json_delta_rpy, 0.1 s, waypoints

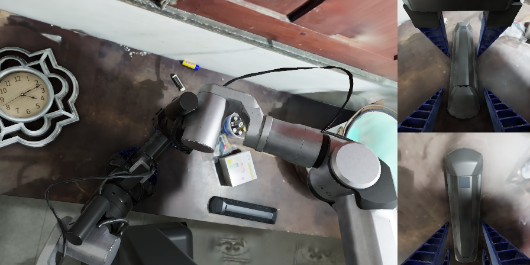R 360 -6 24, 0 1 -100, -69 -72 -1, 58. L 304 49 19, 59 -57 -57, -69 -72 0, 71. Camera 297 200 866, 8 -34 -94, -3 -94 33

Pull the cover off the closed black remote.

{"right": {"position": {"x": -0.3, "y": 0.2, "z": 2.2}, "rotation": {"roll": -0.1, "pitch": 0.0, "yaw": -0.1}}, "left": {"position": {"x": 0.0, "y": 0.0, "z": -4.0}, "rotation": {"roll": 0.0, "pitch": 0.0, "yaw": -0.1}, "grip": 0.70}}
